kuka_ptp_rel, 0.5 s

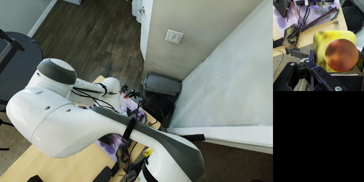R joints -52 -34 -37 -120 -13 78 27, -62 -339 442, 9 24 -97, 95 -32 1, 71. Camera -20 -206 1028, 22 18 -96, 64 -77 0

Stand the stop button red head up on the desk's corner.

PTP_REL {A1 4.95, A2 1.22, A3 2.72, A4 -0.61, A5 0.81, A6 0.26, A7 -5.61}
GRIP(30.3)
